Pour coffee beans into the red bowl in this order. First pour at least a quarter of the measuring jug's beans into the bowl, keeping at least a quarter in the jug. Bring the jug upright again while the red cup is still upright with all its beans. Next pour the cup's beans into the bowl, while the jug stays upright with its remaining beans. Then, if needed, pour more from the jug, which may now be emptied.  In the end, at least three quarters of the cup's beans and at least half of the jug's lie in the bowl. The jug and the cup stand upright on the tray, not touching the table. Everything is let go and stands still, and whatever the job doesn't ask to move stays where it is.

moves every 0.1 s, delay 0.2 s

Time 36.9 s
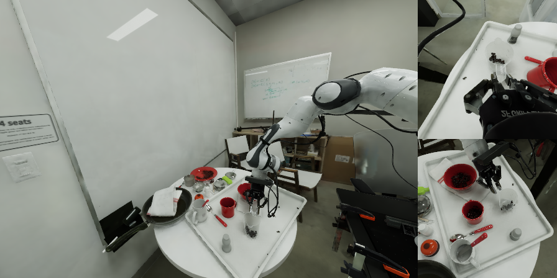C515 R552648394468576443413500549024e625504380

R501500500501500500526
R501500500501500500518
R501500500501500500509
hold
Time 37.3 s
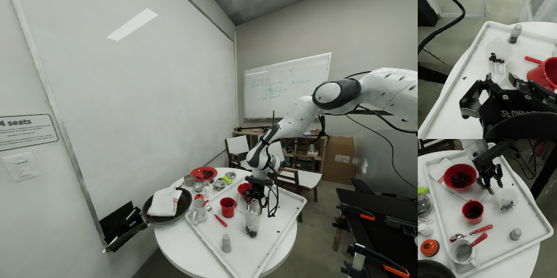C515 R552648394468576443413500549053e625504380

hold
R501500498
R501500498
R501499498
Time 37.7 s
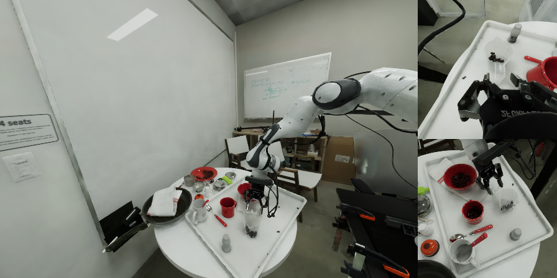C515 R552649394468576444413499549058e625504380

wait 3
R502494503
R503491505
R505481513500501499500
R508472520499502499500
R504464531499509499490
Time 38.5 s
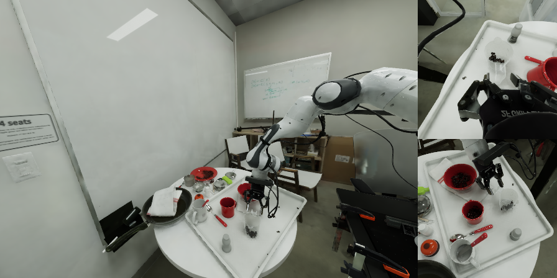C515 R552648394468577444413499549058e625503380

R499459539498515499490
R489464547497524499493
R479472552496530499500
R473487552497531499500
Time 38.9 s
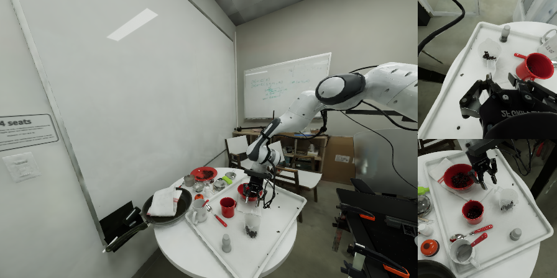C515 R551640403462577449418497557048e627499379

R470499550497531499500
R474505538497524499500
R478510529497518500500
R484510519497512500500
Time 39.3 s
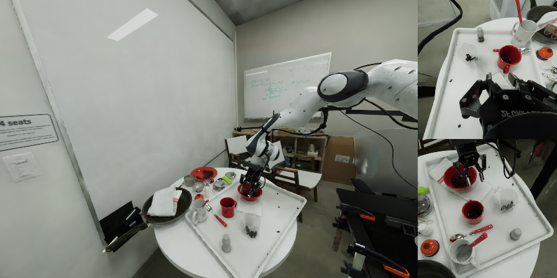C515 R545635418449577462438498578048e628497379

R489508513498507500500
R491506510498505500500
R492504508498504500500
R493503507498503500500
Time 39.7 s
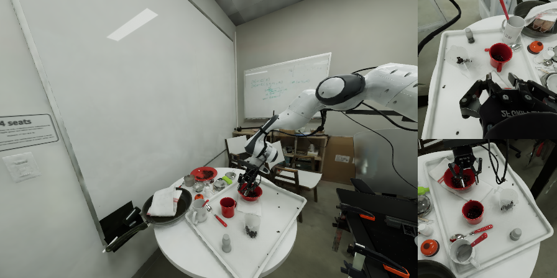C515 R542636422446577466446499584048e628500380

R493503507498503500500
R495504506
R497504503
R498503501
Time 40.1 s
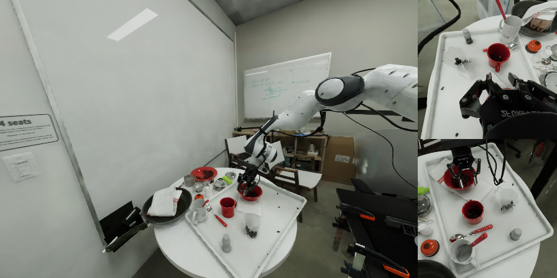C515 R541636423445577467448499585048e627501380

hold
hold
R501498499
R502498499
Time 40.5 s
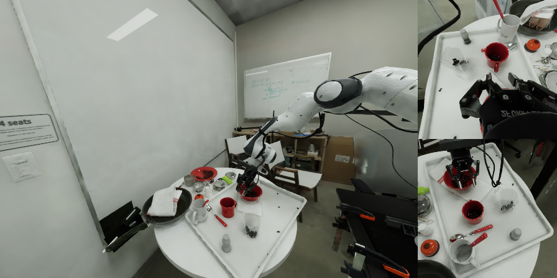C515 R540638424444576467449500586048e627503381

R502498498
R502498498
R503498498
R502498499
R502498499
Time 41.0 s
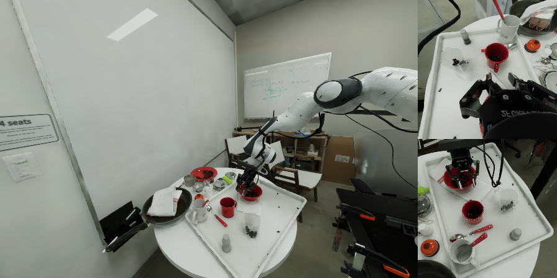C515 R540637424444576467449500586048e627503381

R502498500
R500502499
R498505498
R491515495500499500500
R485525492
R479535489500498500500
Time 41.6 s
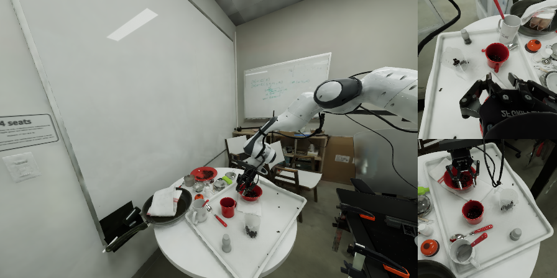C515 R540638423445576466448500586048e626504381

R475542490
R476541493
R479537498
R484528502
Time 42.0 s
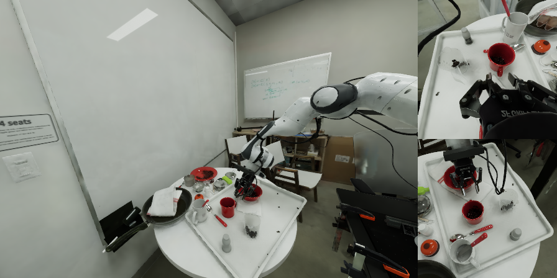C515 R535644419446576464446502584048e624509381

R489520505503502500500
R492513507503502500500
R494509507
R496508506
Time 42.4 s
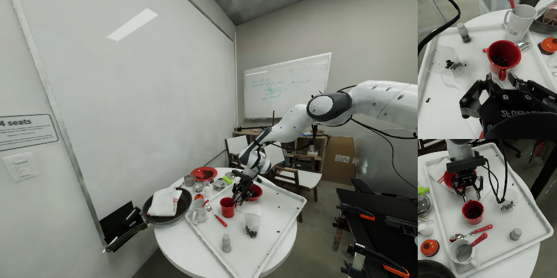C515 R532651417446576463446502584048e621515381

R496508505
R497508504502501500460
R497508503501501500460
R497506502501501500460
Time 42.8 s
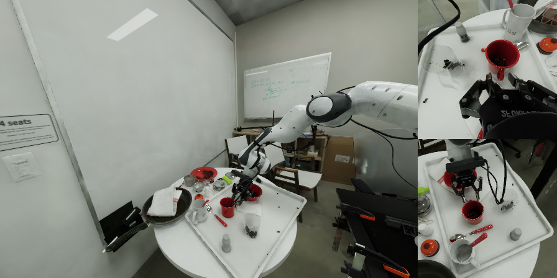C515 R531651418446576465446501584046e621516381

R498503501500500500464
R499500501500500500473
R499498500500500500482
R500498500500500501487
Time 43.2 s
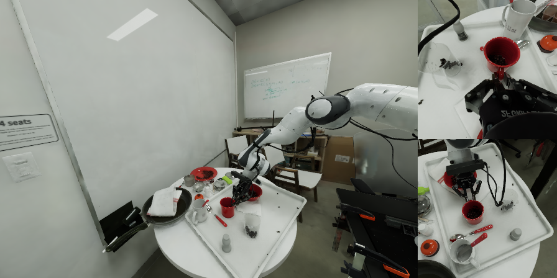C515 R531653418446577466447500585015e620518381

R500498500500500501487
R500498500500500501487
R500498500
R500498499
R500498500
R501498500
R501494500
R501490500
R502479500
R502467499
R503457498
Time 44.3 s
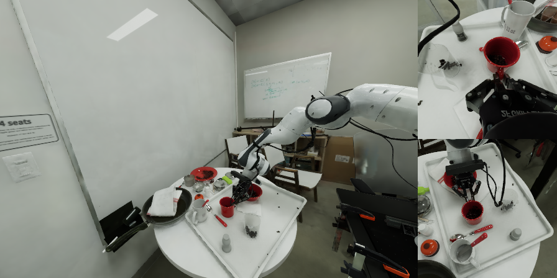C515 R530653419445576466447500585013e620517381

R506451495
R508457492
R510465489497500498490
R511477488497500498490
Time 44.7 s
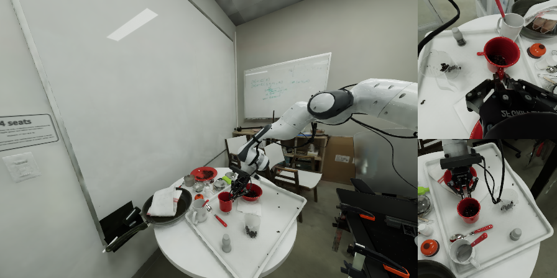C515 R528644421444576468447497585013e621512380

R511486487497500498490
R510491488497500498490
R509493490497500498490
R508492492497500499490
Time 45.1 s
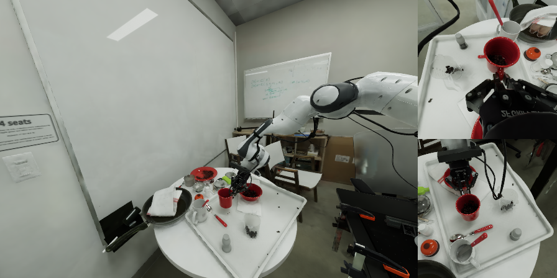C515 R528638421444577468447497585013e622507379

R508492493497500499490
R507492494
R505493495
R503496497
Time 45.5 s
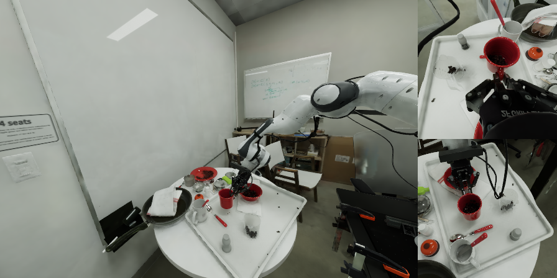C515 R530638420445577467447499585013e622506379

R501498498
R500501500
R500502501
R499502501
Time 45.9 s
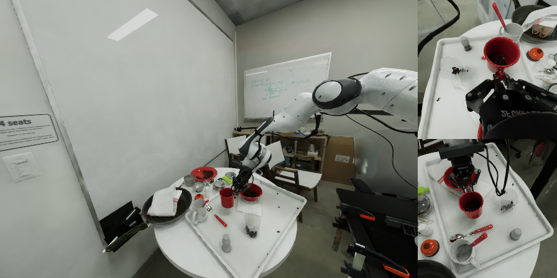C515 R531636418445576465447500585013e623504379

R499502501
R498502501
R498502501
R498502501
R498502501
R498502501
R498501501
R498501502
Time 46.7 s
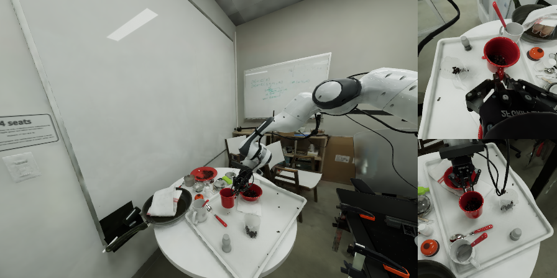C515 R531636418446576465447501585013e623504379

R498501502
R498501502
R498501502
R503499506502499498490
R507497510503498496490
R520490522507495490490
R531482531511492484490
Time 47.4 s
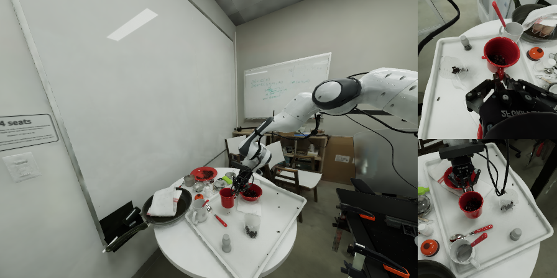C515 R531636419446577466447500585013e622503378

R543473541515489478490
R549467547518488475490
R552467549520487473490
R553470549521487473490
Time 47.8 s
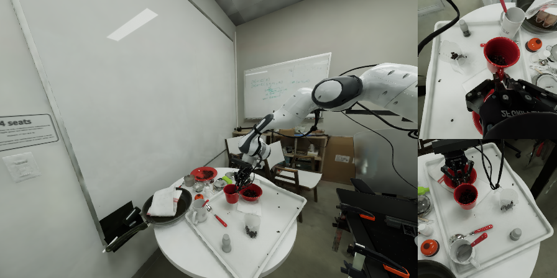C515 R540633430460587472440498580013e619500375

R552477547522487473490
R551482546522487474490
R550487545523487475490
R548490546525487476490
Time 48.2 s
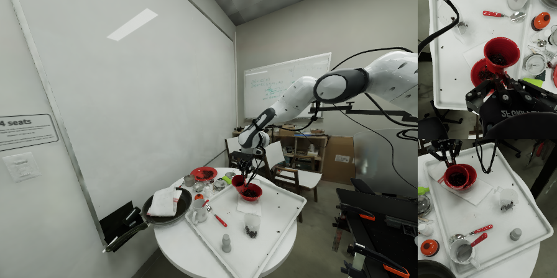C515 R554623446487599490429498570013e615493368

R545493544527487478490
R543498540527487479490
R534504527527488480490
R527508517526490481490
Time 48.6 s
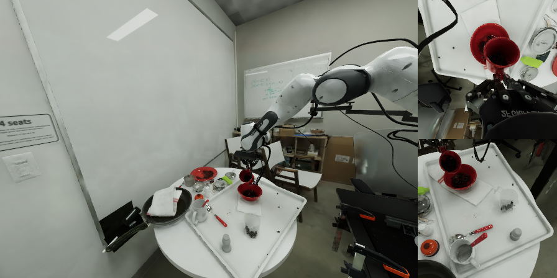C515 R567618461511598515421500561013e608492363

R513511502526492482490
R503512491526494483490
R497511484524496484490
R495510482523497485490
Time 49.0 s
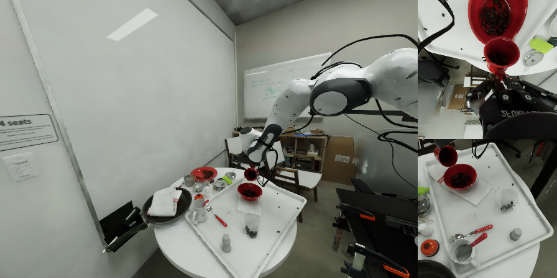C515 R574616467528587541416501555013e599496353

R498508485520497487490
R502506490518497489490
R508506496513497491490
R511506500508498492490
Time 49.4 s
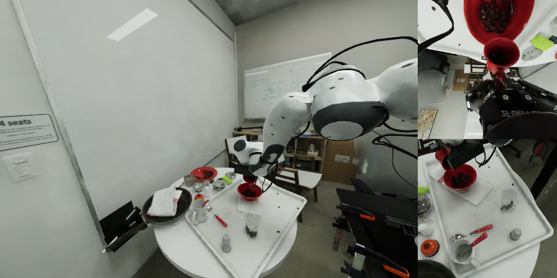C515 R568617460538569561416499554013e586506335

R514507502504498494490
R515507503502499496490
R514507503500499496490
R513508502500499497490
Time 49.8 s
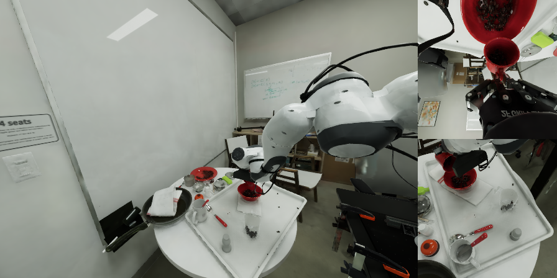C515 R568616460540563566415498553013e582511329

R512509500499499497490
R512509500499499497490
R511509500499499497490
R508508500
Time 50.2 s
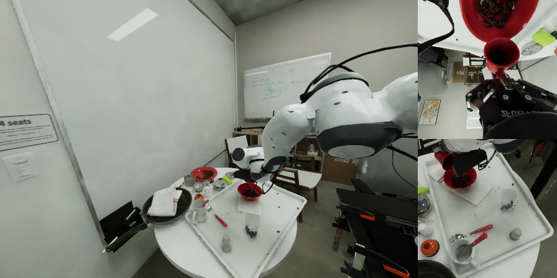C515 R569616460541562567415499553013e582511329

R504506500
R500504500
R498502500
R497501500
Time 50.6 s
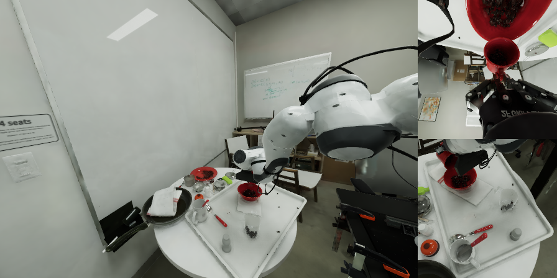C515 R572618460543560567415502552013e582512329

R497500500
R497500499
R498499499
R498499499
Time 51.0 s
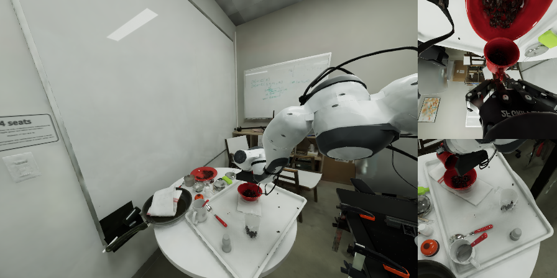C515 R572618460542561567415501552013e582512330

hold
hold
hold
hold
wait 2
